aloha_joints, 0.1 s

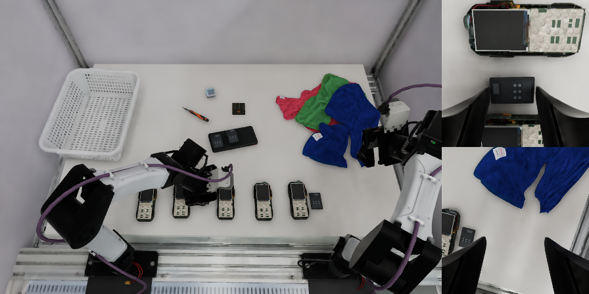R joints -32 69 63 -52 -31 -38, 272 -391 189, 66 20 -72, 27 -96 -2, 70. L joints -40 89 45 -24 23 45, 206 80 27, 3 -53 -85, -100 -2 -2, 53. Camera -171 11 964, 50 2 -86, 1 -100 -1
[-0.694, 1.552, 0.785, -0.418, 0.399, 0.783, 0.63, -0.563, 1.202, 1.092, -0.900, -0.549, -0.664, 0.82]

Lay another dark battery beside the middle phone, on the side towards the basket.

[-0.687, 1.557, 0.763, -0.417, 0.399, 0.790, 0.83, -0.563, 1.202, 1.092, -0.900, -0.549, -0.664, 0.83]
